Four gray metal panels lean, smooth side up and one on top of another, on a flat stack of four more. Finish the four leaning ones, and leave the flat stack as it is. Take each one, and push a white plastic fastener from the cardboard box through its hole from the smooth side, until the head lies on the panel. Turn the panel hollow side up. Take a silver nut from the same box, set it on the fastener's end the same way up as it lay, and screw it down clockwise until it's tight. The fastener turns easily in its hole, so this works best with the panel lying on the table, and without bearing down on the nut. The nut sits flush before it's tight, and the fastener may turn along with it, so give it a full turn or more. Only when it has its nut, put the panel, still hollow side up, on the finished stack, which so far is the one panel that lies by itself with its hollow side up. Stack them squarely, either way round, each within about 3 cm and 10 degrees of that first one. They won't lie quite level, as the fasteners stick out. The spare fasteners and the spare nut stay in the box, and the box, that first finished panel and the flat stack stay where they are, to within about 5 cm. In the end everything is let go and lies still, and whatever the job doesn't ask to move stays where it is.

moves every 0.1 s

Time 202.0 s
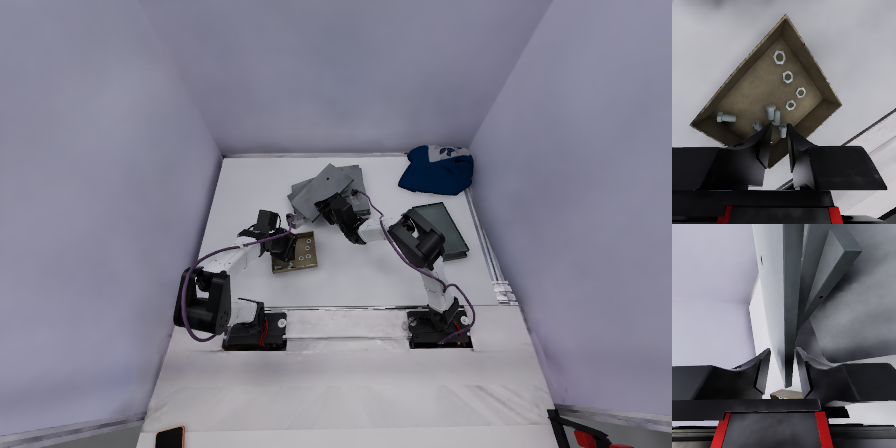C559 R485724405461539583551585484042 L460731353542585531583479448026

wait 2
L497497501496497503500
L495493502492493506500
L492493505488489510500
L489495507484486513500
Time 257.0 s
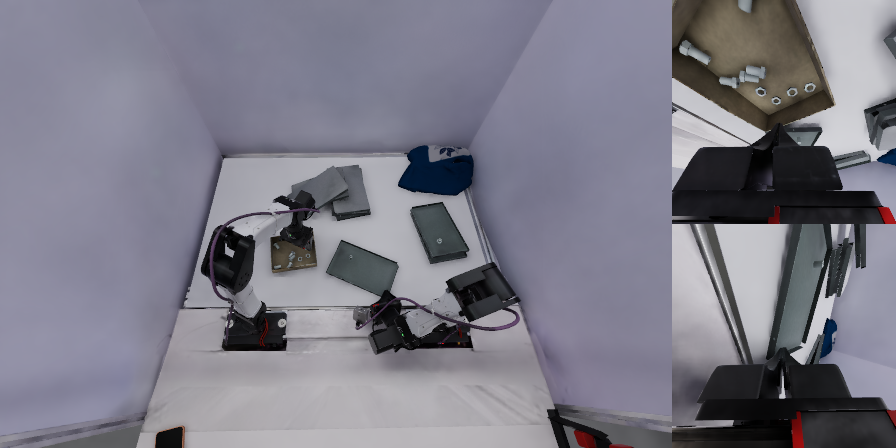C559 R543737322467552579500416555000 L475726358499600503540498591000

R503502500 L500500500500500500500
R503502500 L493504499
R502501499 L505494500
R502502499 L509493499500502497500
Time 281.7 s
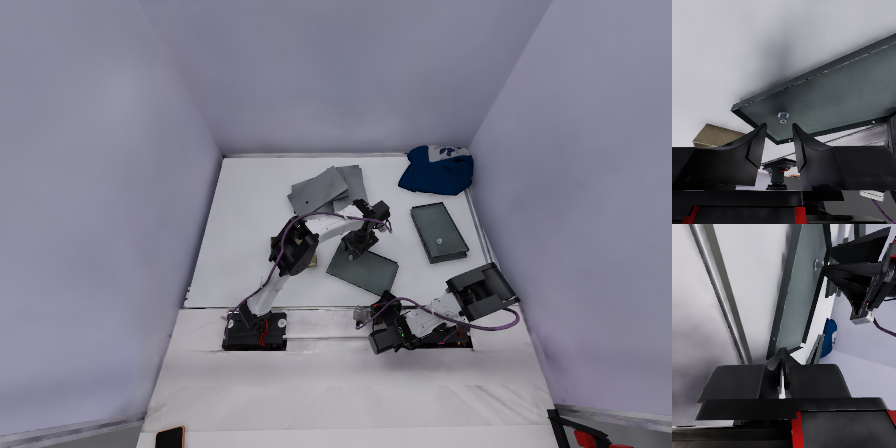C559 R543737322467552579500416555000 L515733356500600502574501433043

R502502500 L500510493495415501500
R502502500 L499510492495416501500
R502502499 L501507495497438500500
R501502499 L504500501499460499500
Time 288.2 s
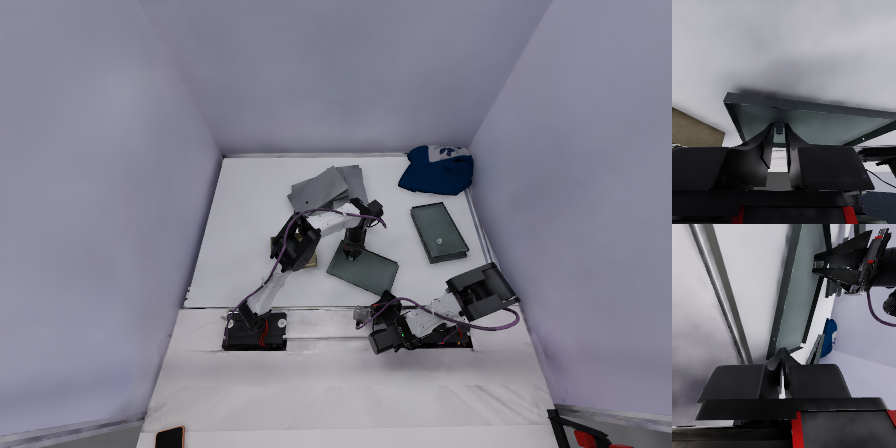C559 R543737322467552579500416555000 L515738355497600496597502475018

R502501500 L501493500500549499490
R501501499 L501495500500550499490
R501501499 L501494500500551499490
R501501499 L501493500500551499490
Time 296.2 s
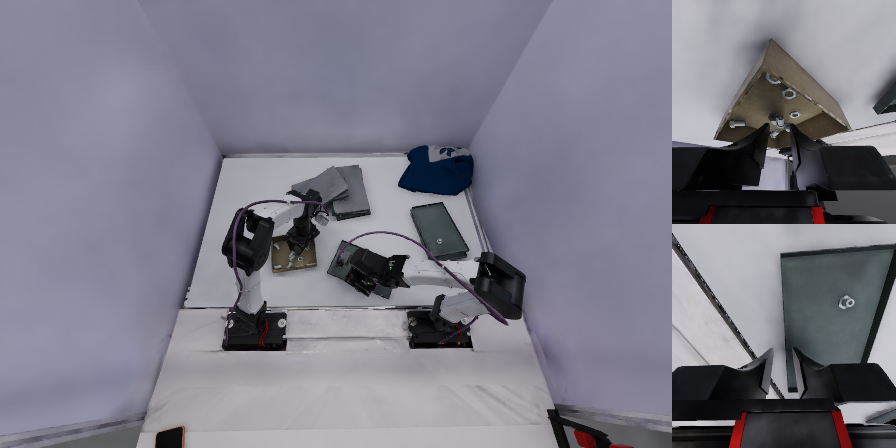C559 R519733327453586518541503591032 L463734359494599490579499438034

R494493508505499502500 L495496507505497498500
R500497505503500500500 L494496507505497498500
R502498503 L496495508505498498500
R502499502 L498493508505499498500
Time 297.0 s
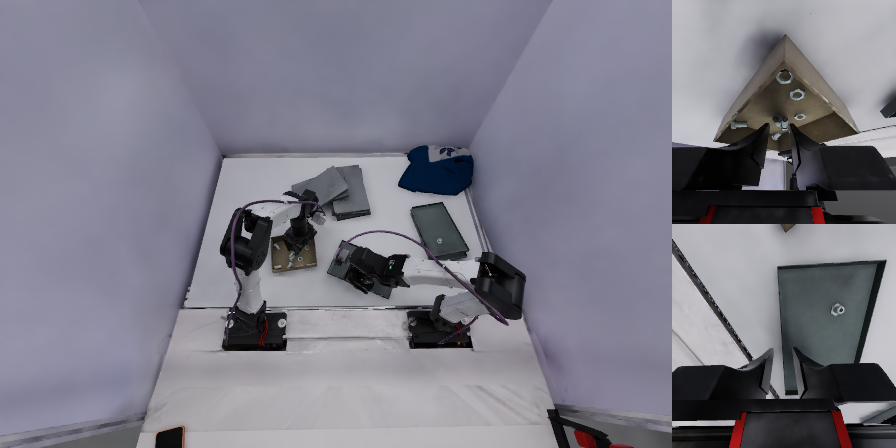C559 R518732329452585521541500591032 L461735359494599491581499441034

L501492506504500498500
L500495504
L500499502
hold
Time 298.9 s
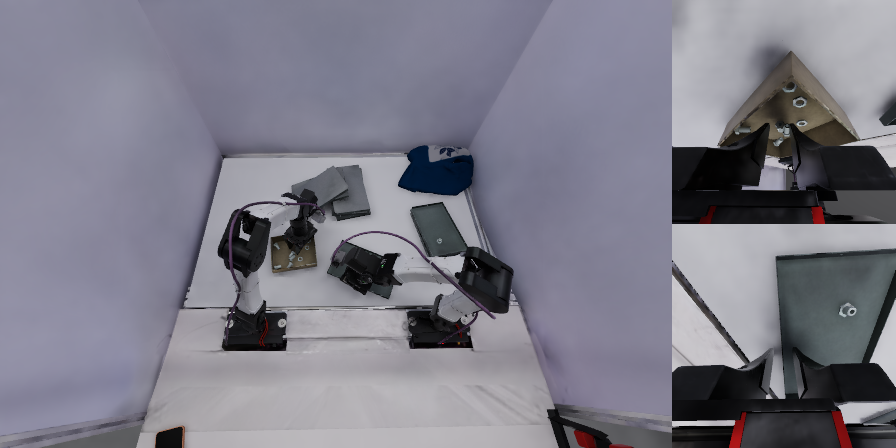C559 R518736329458589518541500591032 L462737362497600497581500441034

R501506498 L497509496497499502500
R502507497 L497508496497500502500
R502507497 L498505497
R502506497 L499502499
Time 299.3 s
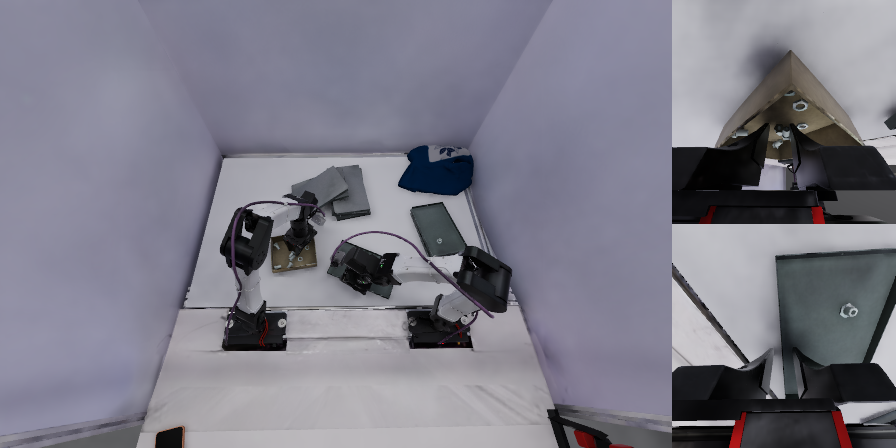C559 R518737329459590518541500591032 L461739361496600494581500441034

R501504498
R501501499
R501501499500500500482
R501501499500500500482
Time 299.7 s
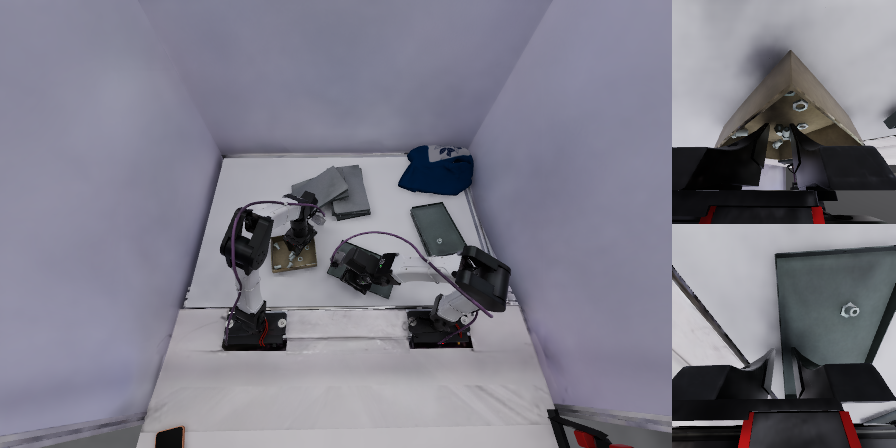C559 R518738329460590518541500591021 L461739361496600494581500441034

R500501499500500500487
hold
hold
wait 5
R501501499500500500485
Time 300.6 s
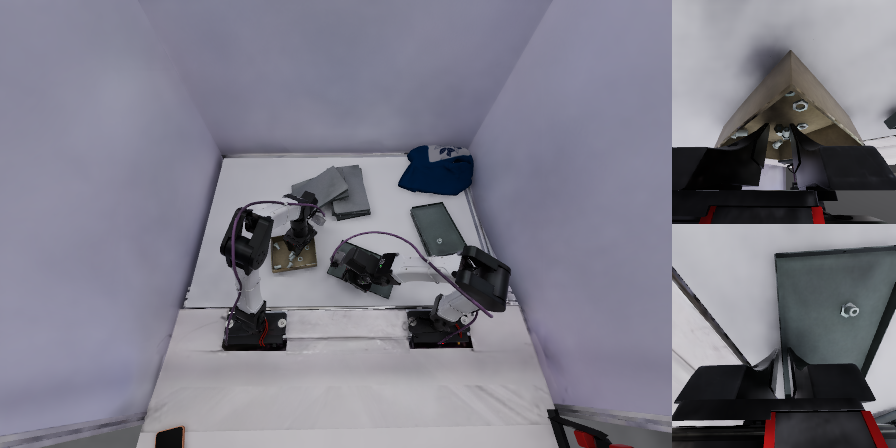C559 R518738329460590518541500591011 L461739361496600494581500441034

R501501499500500500485
R501501499500500500492
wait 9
R501499500
R501498500
R501489500
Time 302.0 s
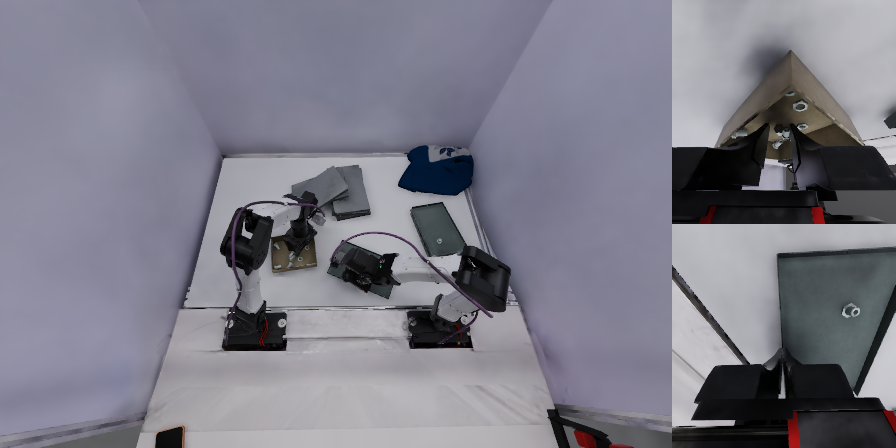C559 R518738329460590518540500591002 L461739361496600494581500441034

R501480500
R502471500
R502462501
R501456507502501500499
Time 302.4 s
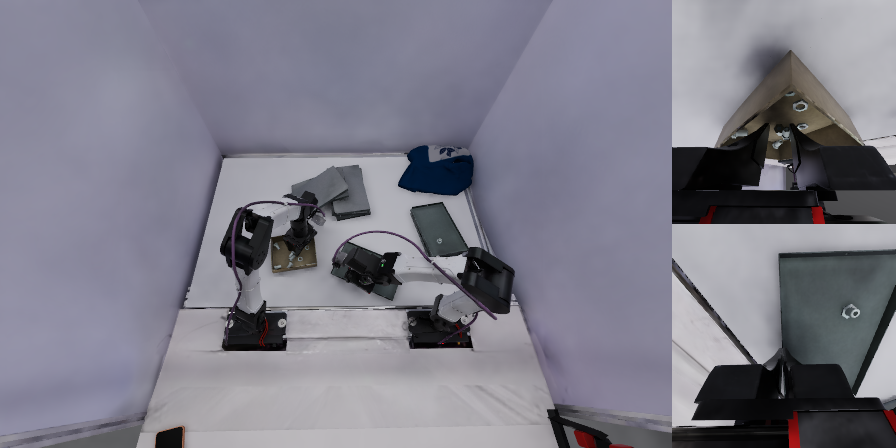C559 R521735327464592516541500591002 L461739361496600494581500441034

R499453513504501501499
R506457520506502498499
R515463524507503495499
R526469533509504491499
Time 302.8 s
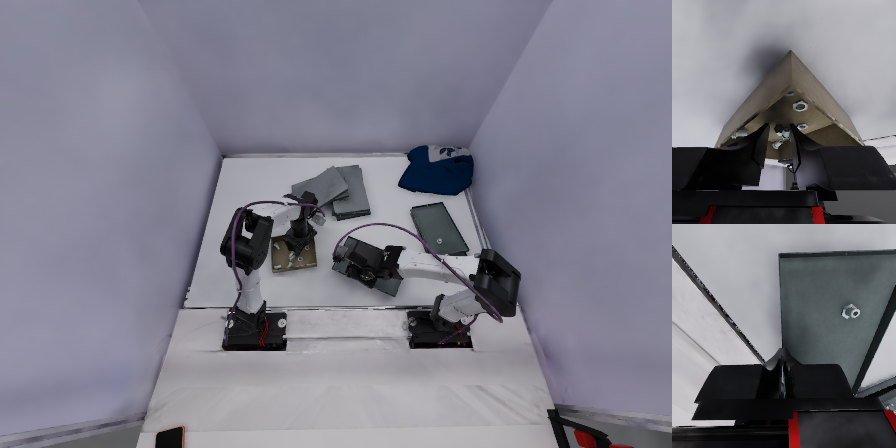C559 R523728329467593517544499590002 L461739361496600494581500441034

R533472538512504489499
R536476542513504487499
R537478543515504486499
R534480542514503487499
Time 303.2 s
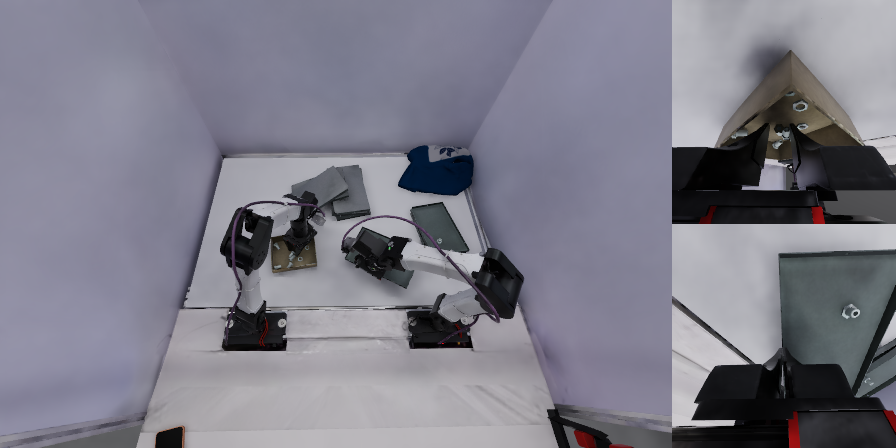C559 R534726338481595524549488587002 L461739361496600494581500441034

R522480533510513495499
R512480524506523503499
R503480518503532509499
R499480515501538513499
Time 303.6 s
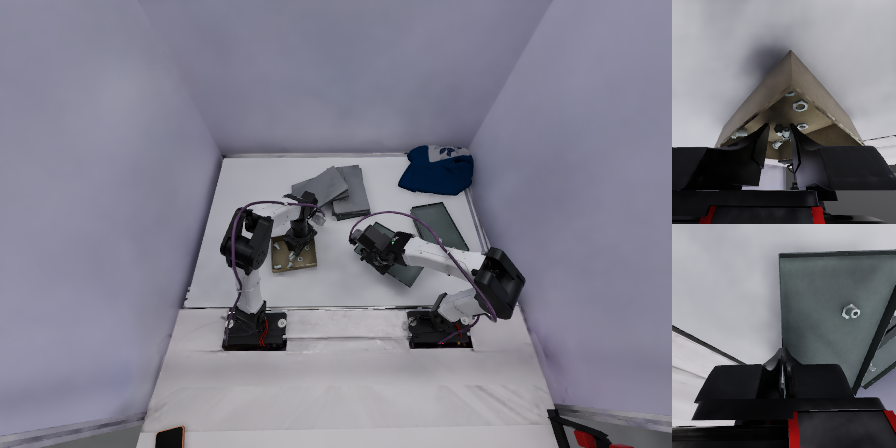C559 R539727342487595528564487576002 L461739361496600494581500441034

R498480514501541514499
R497480513500543516499
R496480512500544516499
R496480511500544517499
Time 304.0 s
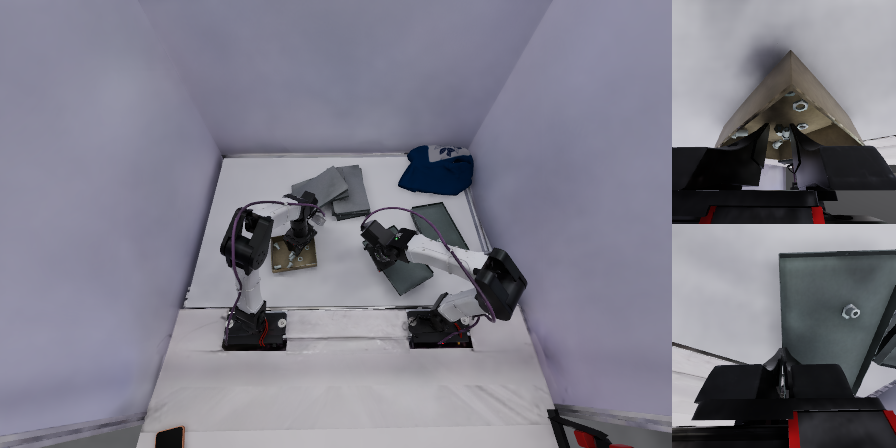C559 R539726343488595530589498545002 L461739361496600494581500441034

R506472516501533513499
R517464521502521508499
R527458525503511504499
R519462520503504502499
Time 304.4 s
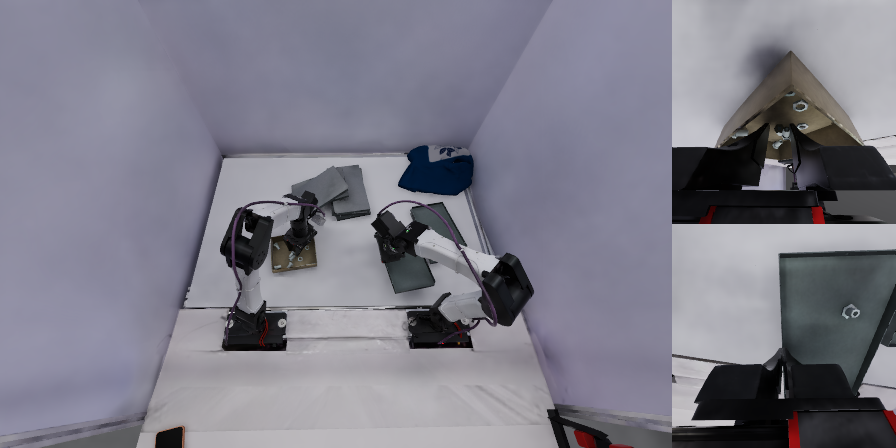C559 R545721348489594532598505520002 L461739361496600494581500441034

R519461519503499501499
R522460518502497500499
R528456521502496499499
R523462518503497499499
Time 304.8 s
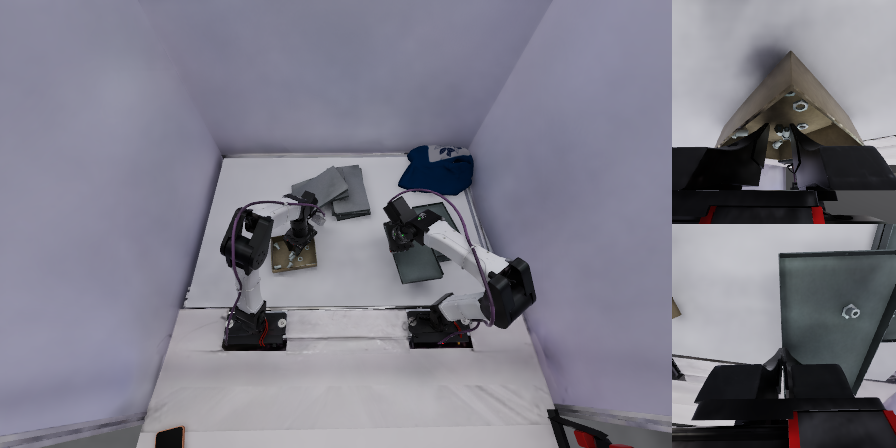C559 R551713354490594533599505516002 L461739361496600494581500441034

R523462515503495499499
R524462514503494499499
R529456518503495499499
R524462517504496499499
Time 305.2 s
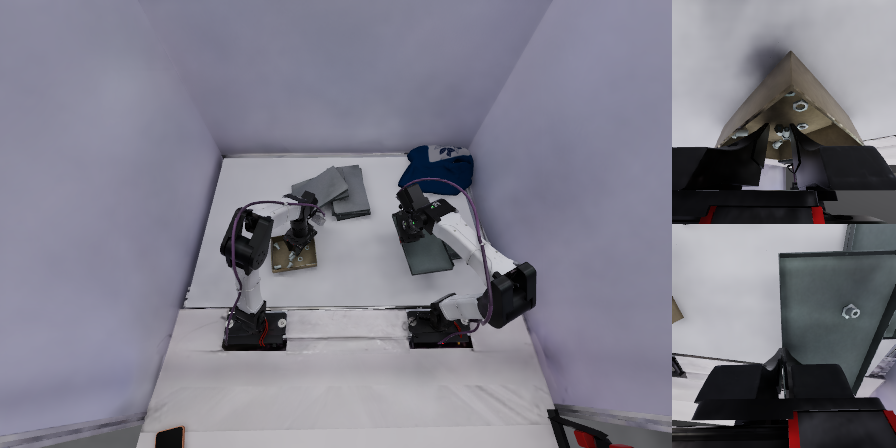C559 R558706359490594534599504516002 L461739361496600494581500441034

R524464516503495499499
R525467515502494498499
R529465518501495498499
R533468525503496498499
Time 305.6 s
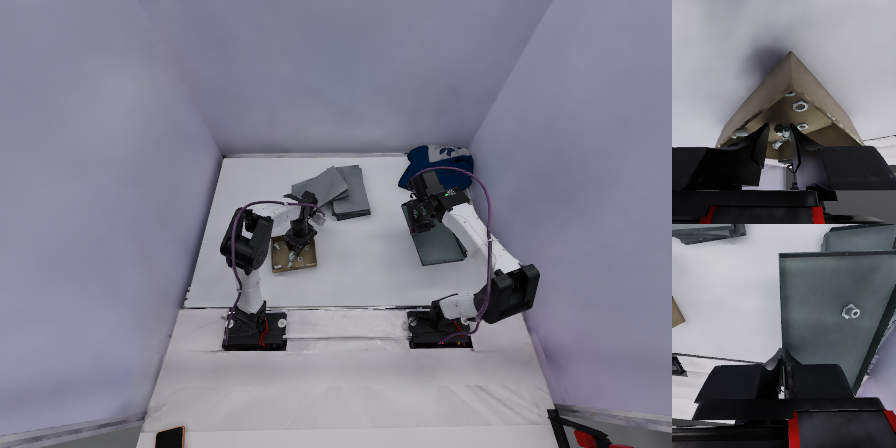C559 R566699364491593535599503516002 L461739361496600494581500441034

R534474527503495498499
R534488527502494498499
R533498528502494498499
R526510527503494498499
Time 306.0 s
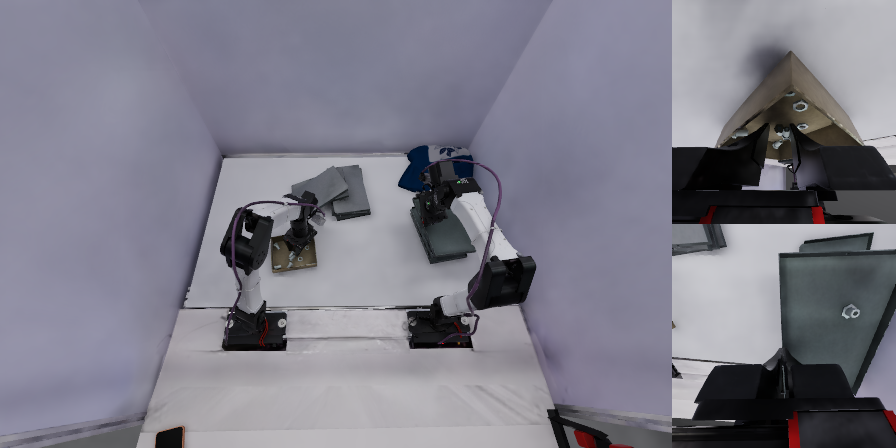C559 R576699370493595532599502515002 L461739361496600494581500441034

R521517530506494499499
R514515528507494499499
R512520525507495499499
R511520524507495499499
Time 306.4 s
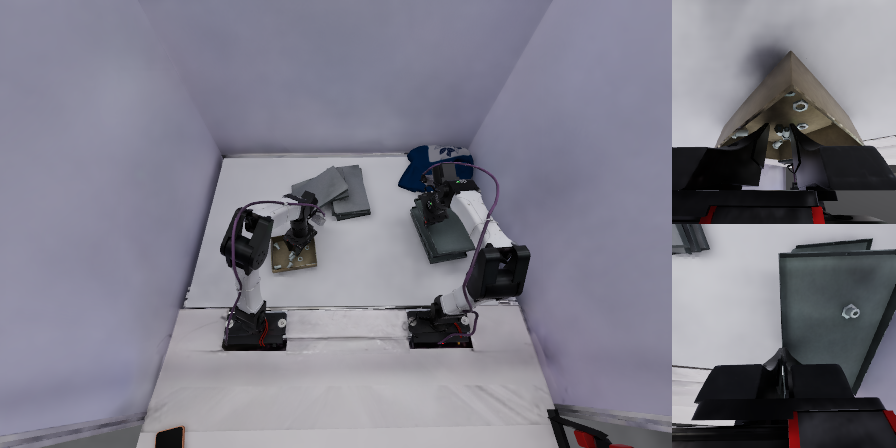C559 R580708375493595531599502517002 L461739361496600494581500441034

R510519524507496499499
R510516523507497499499
R508507522507497500499
R507503519507497500499
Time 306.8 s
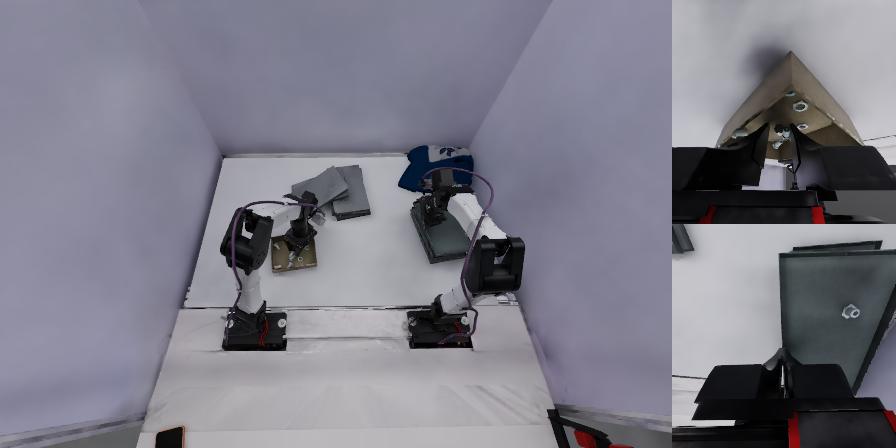C559 R582715378493595532599502517002 L461739361496600494581500441034

R506501517507497500499
R506503515506497499499
R505504513505497499499
R506503512505497499499
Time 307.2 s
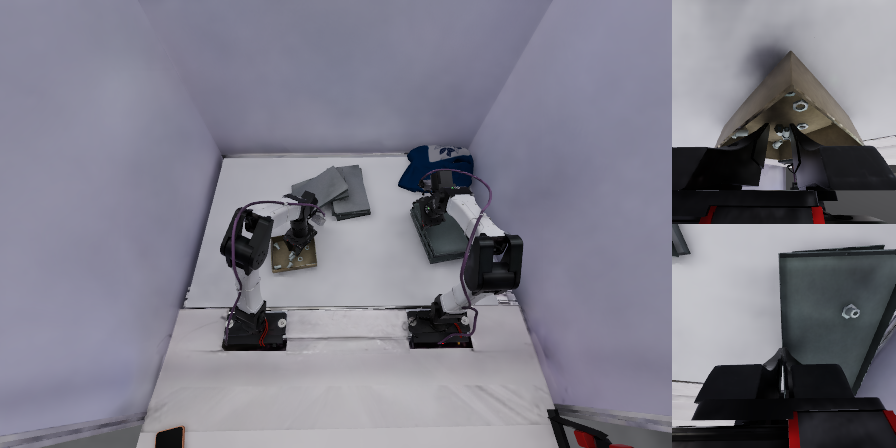C559 R582718379493594533598502518002 L461739361496600494581500441034

R506502513505497499499
R506501513505498499499
R506499513505498499499
R506497512505498499499
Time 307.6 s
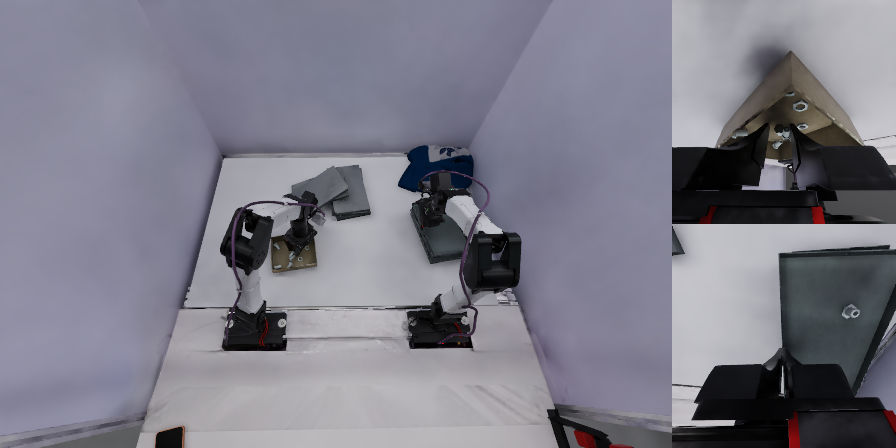C559 R582721379493594533598501518002 L461739361496600494581500441034

R506495511505498499499
R506493511505498499499
R506493510505498499499
R506493509504498499499
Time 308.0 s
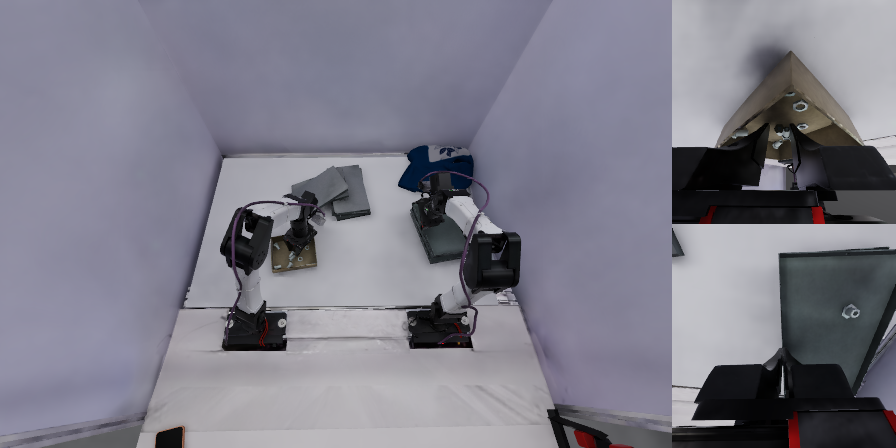C559 R582721380493594534598501518002 L461739361496600494581500441034

R506493509504498499499
R505493509504498500499
R502493508503498500499
R500493507503498500499
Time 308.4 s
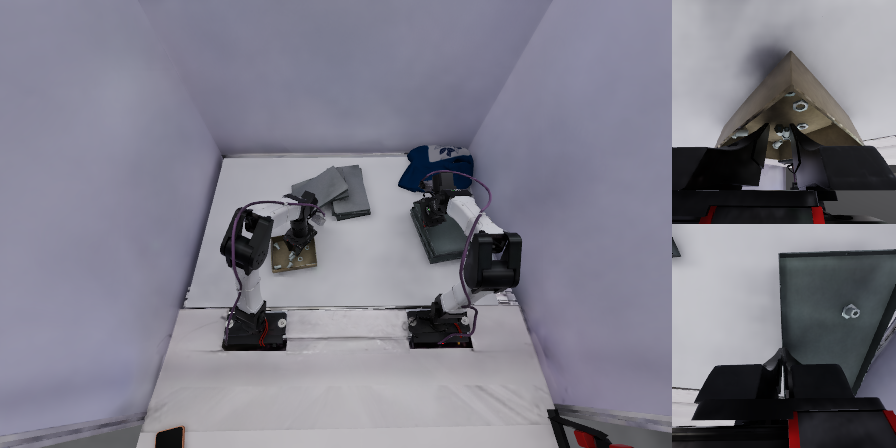C559 R584721381493594535598500519002 L461739361496600494581500441034

R499494506
R499494506
R499494505
R499496504
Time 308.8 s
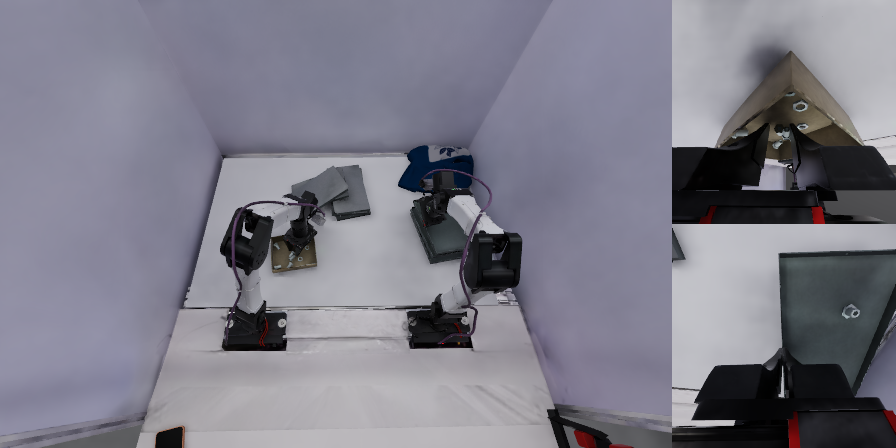C559 R584720382492593536598500520002 L461739361496600494581500441034

R499498501
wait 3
R498505499497500500499 L499500499
R497511498494500499499 L498500499
R497516498493500499499 L498501499500499500494
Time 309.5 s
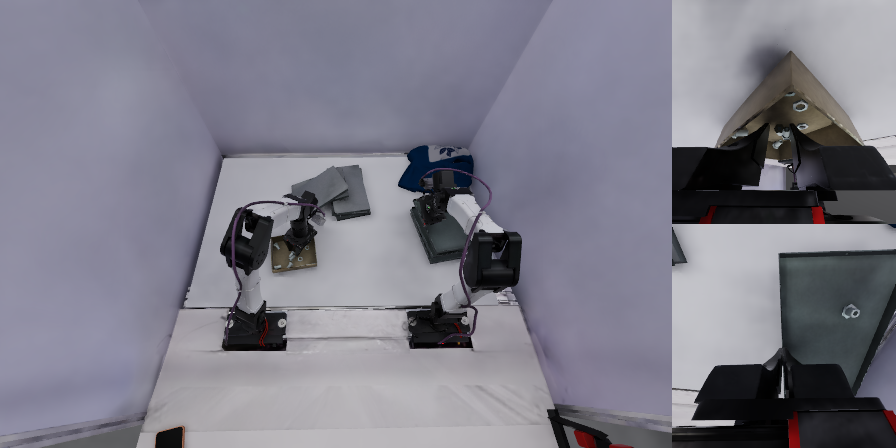C559 R584720383492593536598500520002 L461739361496600494581500441033

R498520496491501499499 L498501498500499500494
R498519494492501499499 L499501498499499500468
R498517495495501499499 L498501498499499500471
R498515496497501499499 L498501498499499500482
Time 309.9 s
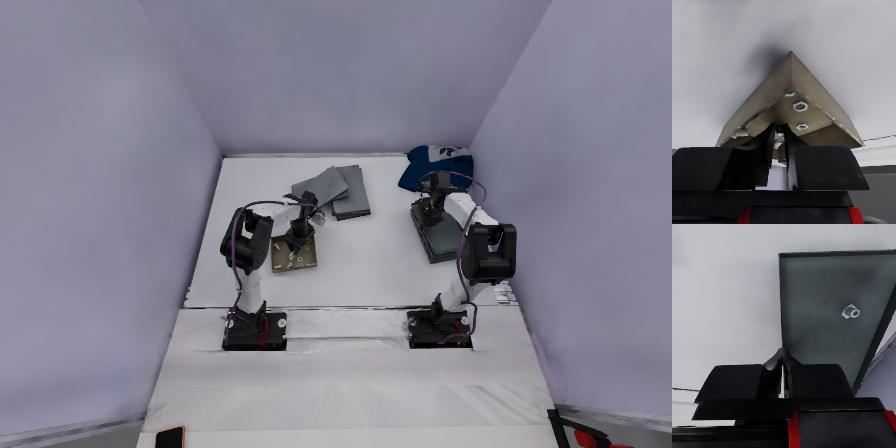C559 R584725383492595531598501520002 L461739361496600494581500441015

R498516497 L498501499500499500486
R498517495497501499499 L499501499500500500486
R499518492496501499499 L499501498500500500486
R499517489495501499514 L498486498
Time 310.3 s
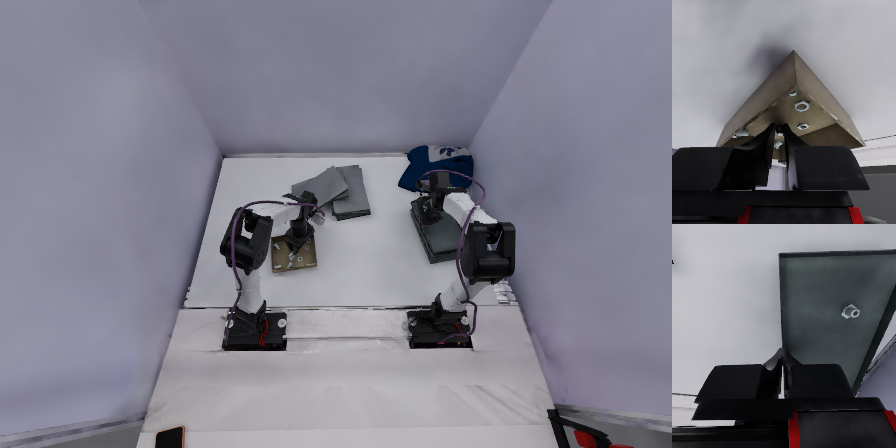C559 R583726385492594533598501521002 L461739361496600494581500442015

R499514487495501499505 L497471498500499500490
R499513487495501499500 L498470499
R499512485494501499508 L491463502503494499490
R498510485493501499515 L483461503504490499490
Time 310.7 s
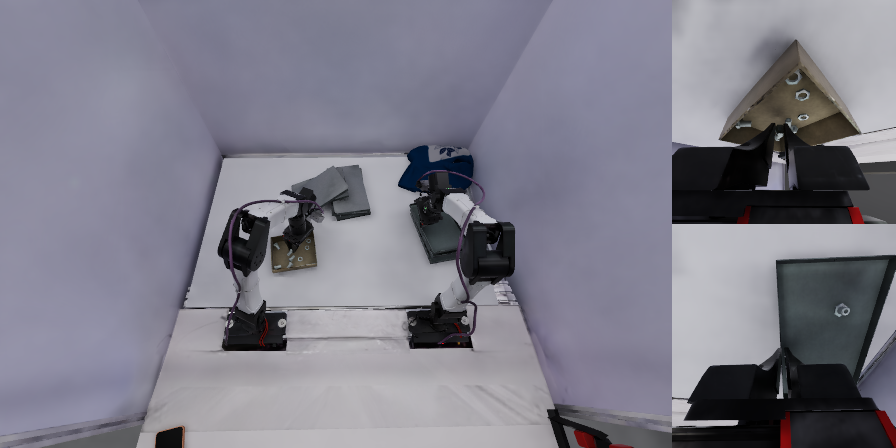C559 R584726385494594534598499520011 L459734361496600493583500444015

R498504485494501500512 L477460502504487499490
R497500485494501501500 L477461502504487499490
R498497485494501501500 L483466501504489499490
R498492486494501501500 L486473500503491499490
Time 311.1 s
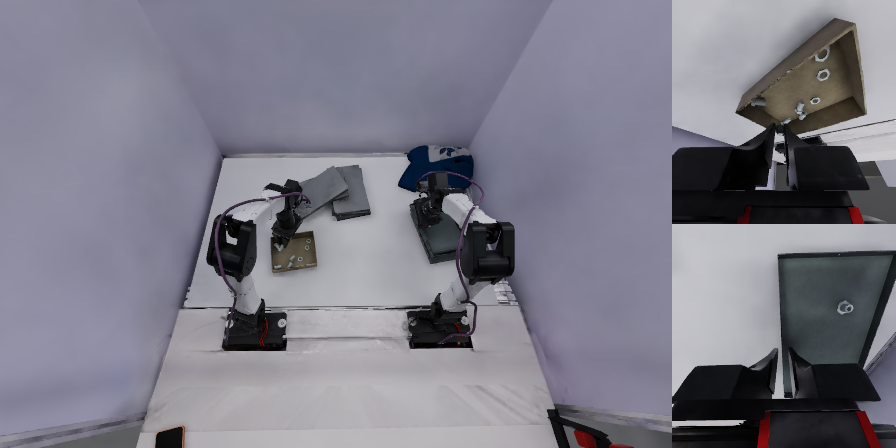C559 R584727384494595532598499521018 L452725362497600496589500455015

R498487488495501501500 L488479500503492499490
R499482490497501501500 L489482501503492499490
R498480493 L491483502504493499490
R498481493 L493483502504494499490
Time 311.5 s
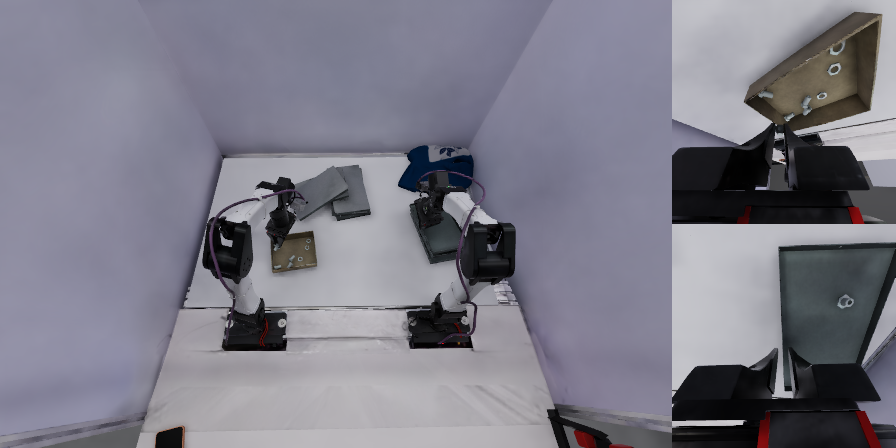C559 R584725383494595530598499521018 L448723362498600496592501461015

R499481493 L494484502504495499490
R499482493 L494484502504495499490
R499482493 L493484502504495499490
R499484493 L496485502504496499490
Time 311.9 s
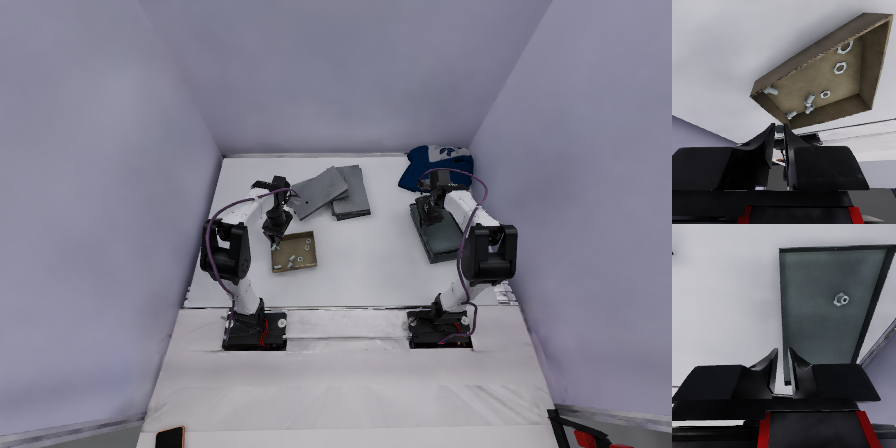C559 R584722382494595530598499521018 L446722362498600497594501466015

R499487493 L498486502504497499490
R499490493 L501488502503498499490
R498491494 L501489502503499499490
R498491495 L501489502503499499490
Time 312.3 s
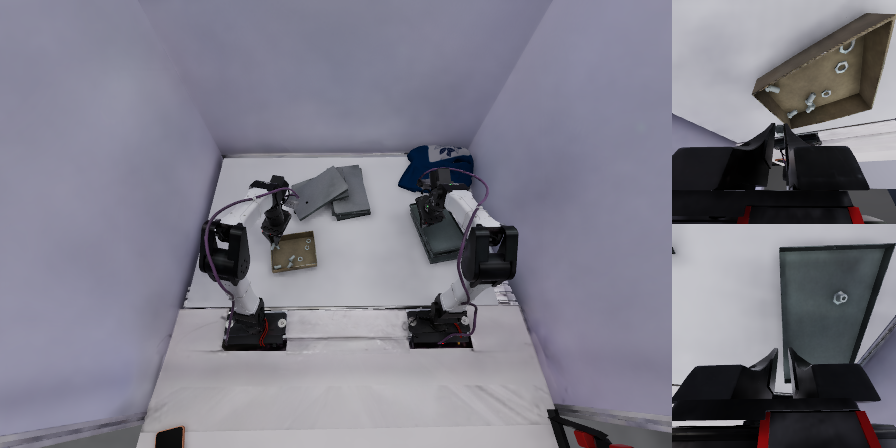C559 R584721382494595530598499521018 L446721361498600497594501467015

R499491495 L501489503503499499490
R499492496 L501490503503499499490
R499494497 L501493502
R499498498 L501497500
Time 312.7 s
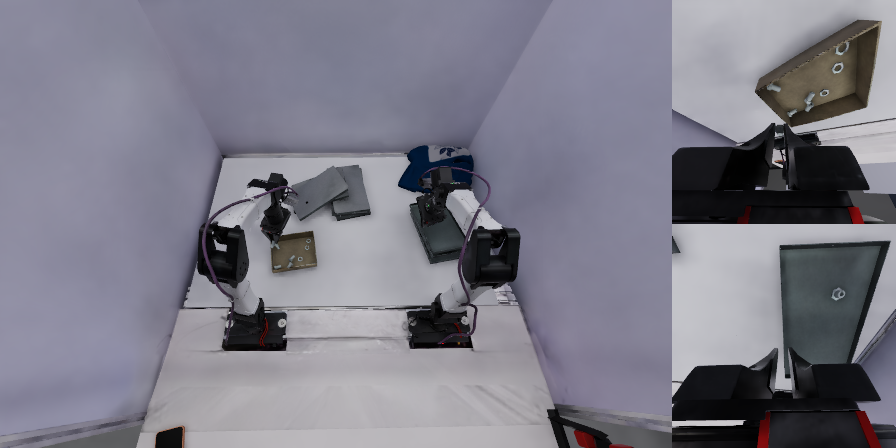C559 R584719381494595530598499520018 L446718362499600500595501468015

hold
hold
hold
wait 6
R485497503504505502500
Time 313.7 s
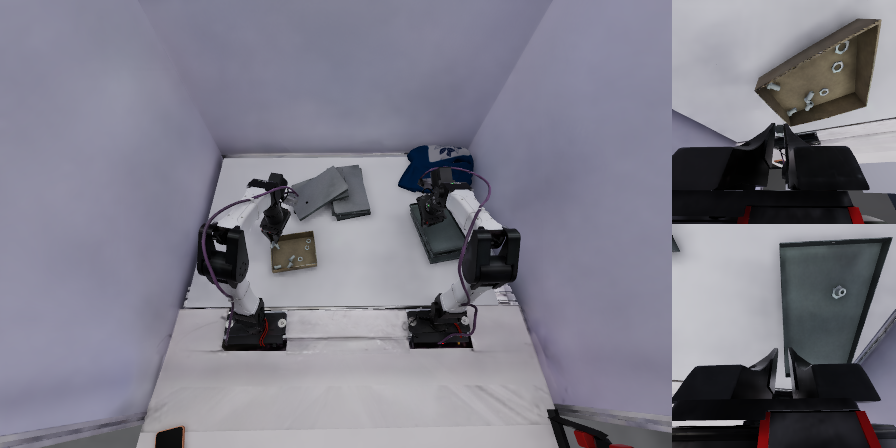C559 R584719381494596529598500519018 L446718362499600500595501468015

R471493506508510504500
R467492507509511505500
R463489507512514506500
R465490507512517506500
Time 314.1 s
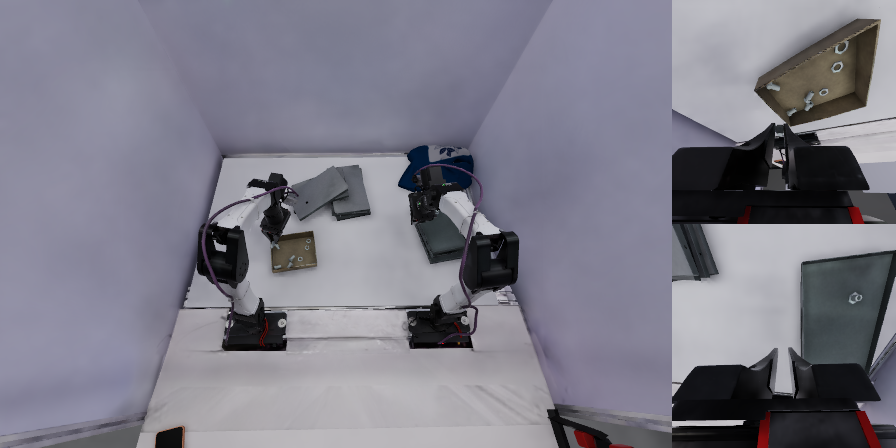C559 R572715382491592537599505512018 L446718362499600500595501468015

R470494505511517505500
R467494507512518506506
R466493508513519507506
R472494509512518506500
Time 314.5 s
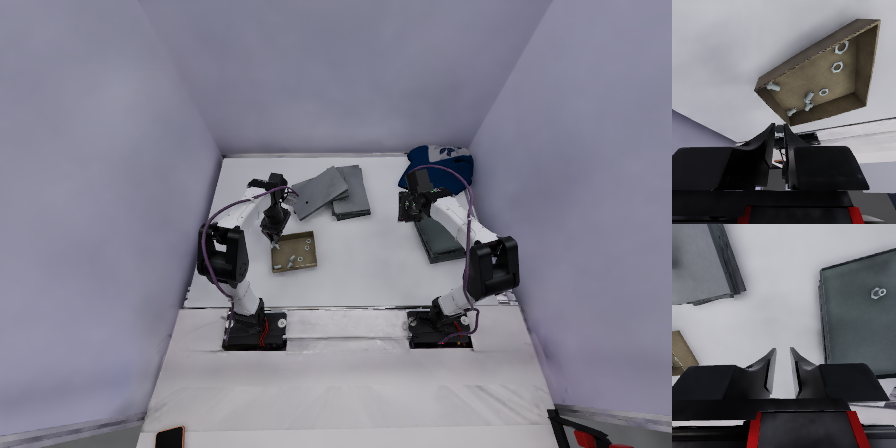C559 R560712383491588547599510500023 L446718362499600500595501468015

R468493510513518508500
R467494512514519509500
R472496510512517508500
R469498511514517509505
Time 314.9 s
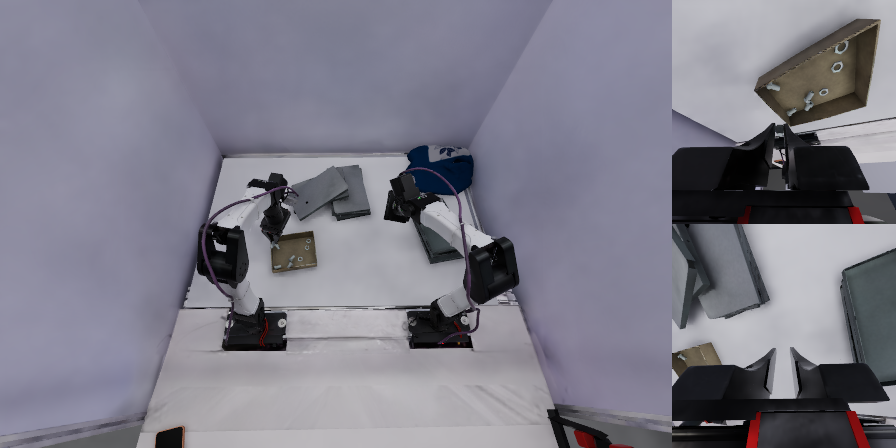C559 R548710385490582556598519489024 L446718362499600500595501468015

R468499513515519510505
R473501512513517508500
R469500513514517510500
R468502516515518511500
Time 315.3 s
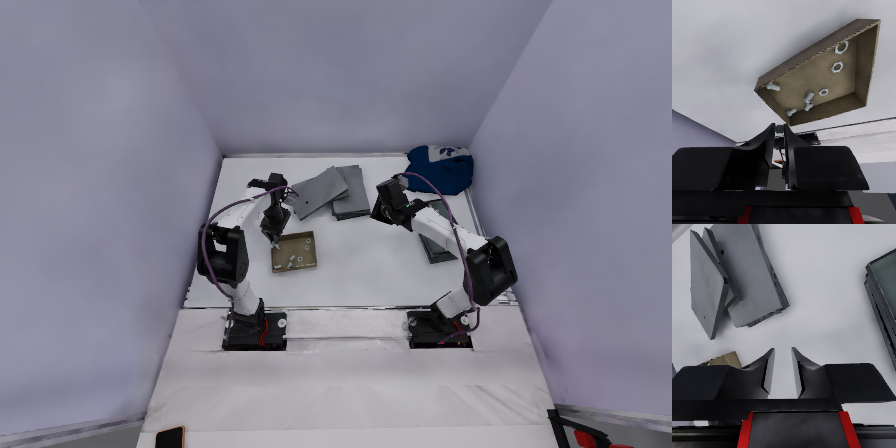C559 R537708386489574566593531481028 L446718362499600500595501468015

R473507514513516509500
R469511513513516510500
R468510514513517511500
R473508513513516510500
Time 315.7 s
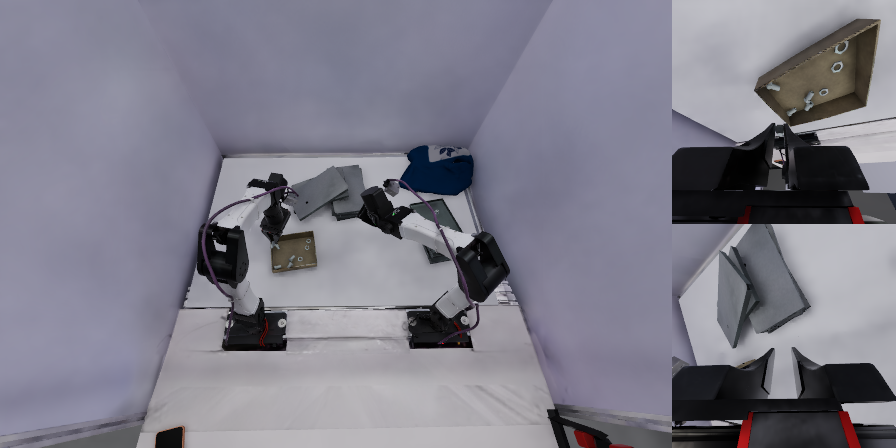C559 R525710388489566575587543475028 L446718362499600500595501468015

R470509513513515511506
R470511514514516512506
R474511514513514511500
R471515513514514512500
